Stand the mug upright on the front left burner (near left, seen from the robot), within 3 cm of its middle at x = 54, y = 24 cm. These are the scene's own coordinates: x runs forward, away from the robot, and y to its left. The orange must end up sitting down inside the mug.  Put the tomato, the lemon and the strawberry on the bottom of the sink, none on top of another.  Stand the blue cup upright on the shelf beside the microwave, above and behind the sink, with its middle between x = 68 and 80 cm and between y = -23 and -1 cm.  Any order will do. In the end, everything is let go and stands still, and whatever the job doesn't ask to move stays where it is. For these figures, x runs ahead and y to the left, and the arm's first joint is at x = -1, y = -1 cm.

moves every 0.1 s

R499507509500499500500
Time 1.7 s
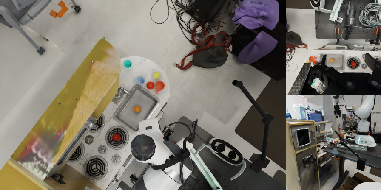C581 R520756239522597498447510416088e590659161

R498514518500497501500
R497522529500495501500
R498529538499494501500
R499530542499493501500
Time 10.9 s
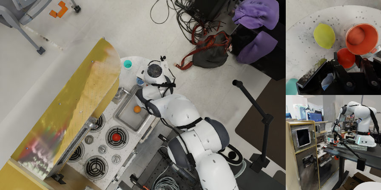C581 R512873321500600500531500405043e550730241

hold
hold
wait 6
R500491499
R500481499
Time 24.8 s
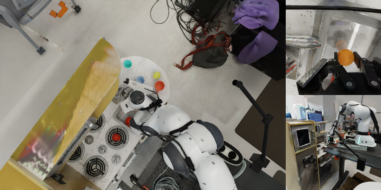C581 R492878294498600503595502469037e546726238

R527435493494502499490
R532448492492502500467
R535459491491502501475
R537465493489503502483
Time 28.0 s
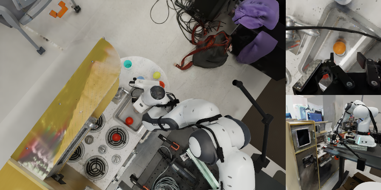C581 R497872293478597498597522497061e566723245

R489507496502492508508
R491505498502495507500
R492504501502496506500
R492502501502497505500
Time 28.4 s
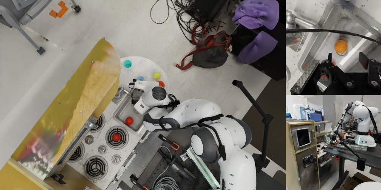C581 R496873292475597497597525500066e568725246

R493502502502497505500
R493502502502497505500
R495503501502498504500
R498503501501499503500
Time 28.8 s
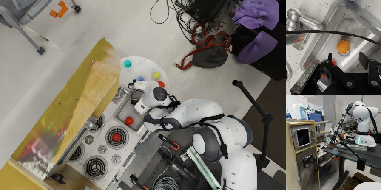C581 R495873292472596498596528503066e570726246

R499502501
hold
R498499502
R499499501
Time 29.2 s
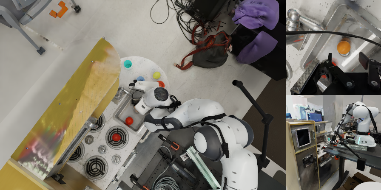C581 R494873292470595499595530503066e571727247

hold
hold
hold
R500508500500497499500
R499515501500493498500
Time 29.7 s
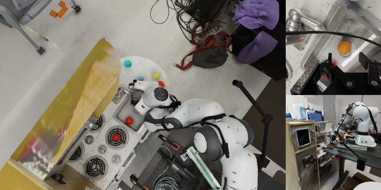C581 R494873292470595499595530505066e571728247

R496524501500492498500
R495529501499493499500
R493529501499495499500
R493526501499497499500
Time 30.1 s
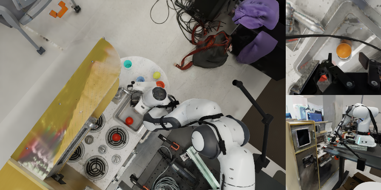C581 R493880292471596497595529510066e570734247

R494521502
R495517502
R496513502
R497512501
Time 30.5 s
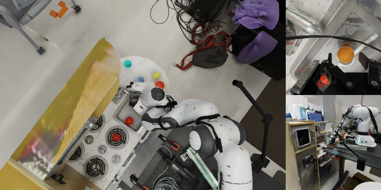C581 R491885292470595497595530511066e569739247

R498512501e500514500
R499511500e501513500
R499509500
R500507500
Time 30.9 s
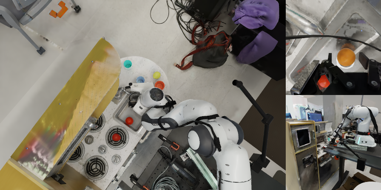C581 R491887292471596497595529514066e568742247

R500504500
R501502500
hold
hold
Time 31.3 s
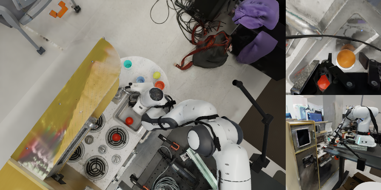C581 R491888293471596497595529513066e568743247

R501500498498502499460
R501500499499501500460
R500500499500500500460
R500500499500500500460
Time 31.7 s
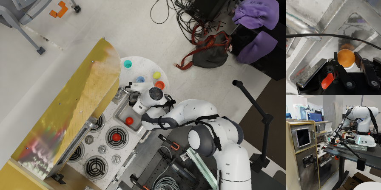C581 R491888293472596496595528512042e569743247

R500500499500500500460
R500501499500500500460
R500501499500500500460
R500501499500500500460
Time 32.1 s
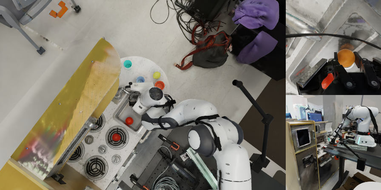C581 R491888293472596496595528512042e569743247

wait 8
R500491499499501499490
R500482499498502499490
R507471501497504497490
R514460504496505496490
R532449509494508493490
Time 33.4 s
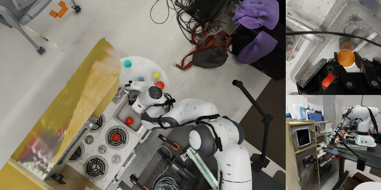C581 R491885294473596495596527507042e570740247

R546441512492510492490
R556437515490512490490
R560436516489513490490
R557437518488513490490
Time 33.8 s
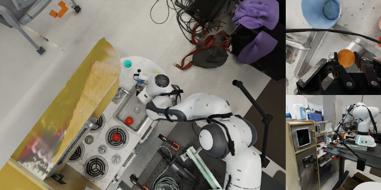C581 R505871302481598490598519493042e576728247

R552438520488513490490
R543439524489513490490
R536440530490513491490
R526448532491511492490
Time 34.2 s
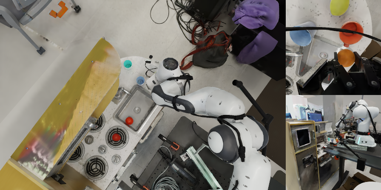C581 R520856310489598481598507479042e581719246

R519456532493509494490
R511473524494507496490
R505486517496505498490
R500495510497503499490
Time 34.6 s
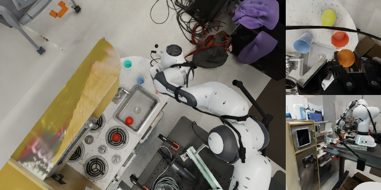C581 R526848317493597477596501472042e581718245

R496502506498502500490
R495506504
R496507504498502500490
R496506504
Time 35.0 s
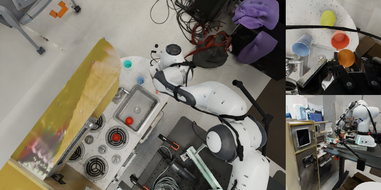C581 R526851317493597476596500471042e580721246

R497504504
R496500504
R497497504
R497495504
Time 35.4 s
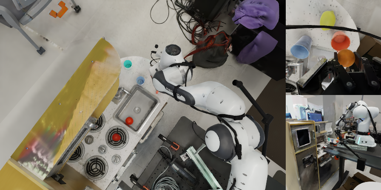C581 R525853317493597475595499470042e579723246

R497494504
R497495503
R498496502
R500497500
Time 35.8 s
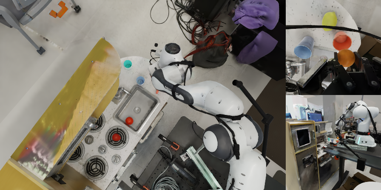C581 R524852318493597475595499469042e578723246

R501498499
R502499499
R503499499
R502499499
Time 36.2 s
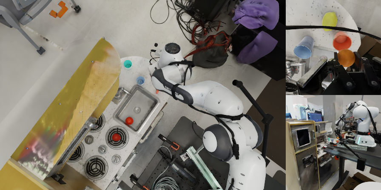C581 R525852318493597475595499469042e578723246

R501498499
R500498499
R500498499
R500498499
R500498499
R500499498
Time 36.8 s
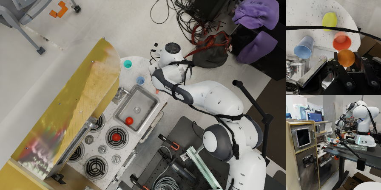C581 R525851319493597475595499470042e578723246

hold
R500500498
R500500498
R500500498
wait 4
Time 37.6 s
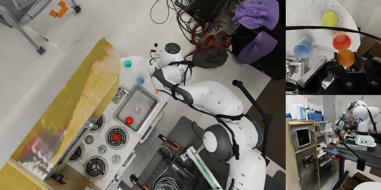C581 R525851318493597475595499470042e578723246

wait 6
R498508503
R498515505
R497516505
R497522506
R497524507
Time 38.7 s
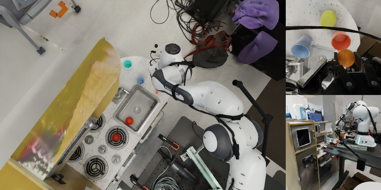C581 R525853317493596474595499470042e578724247

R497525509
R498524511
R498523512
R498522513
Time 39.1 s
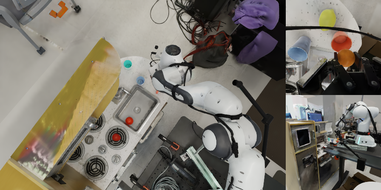C581 R525856316492596473595499469042e578726247

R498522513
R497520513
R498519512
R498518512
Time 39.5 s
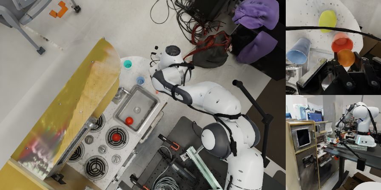C581 R525859317492596473595500469042e578728247

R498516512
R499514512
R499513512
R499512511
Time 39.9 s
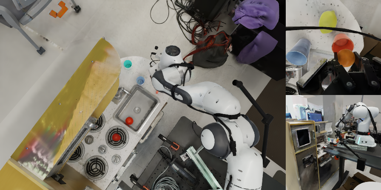C581 R525860317492596473595500469042e577729247

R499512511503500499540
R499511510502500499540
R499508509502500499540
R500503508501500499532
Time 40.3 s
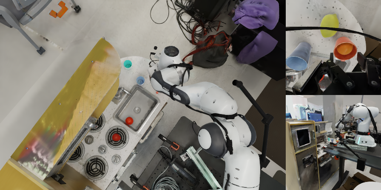C581 R524863318492596474595500469063e576732248

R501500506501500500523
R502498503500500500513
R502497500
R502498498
